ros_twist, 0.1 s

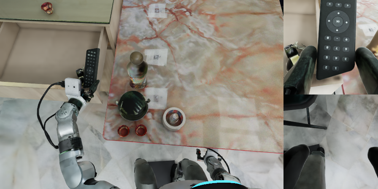R 168 -212 115, 44 -14 -89, -22 -97 5, 78. L 431 308 482, 90 -28 -34, -26 -96 10, 48. Camera 102 111 1132, 37 0 -93, -5 -100 -2

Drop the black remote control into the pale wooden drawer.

right_twist: {linear: {x: 0.000, y: 0.000, z: 0.000}, angular: {x: 0.00, y: 0.00, z: 0.00}}
right_gripper: {position: 0.078}
left_twist: {linear: {x: 0.068, y: 0.088, z: -0.020}, angular: {x: -0.44, y: -0.15, z: 0.79}}
left_gripper: {position: 0.004}
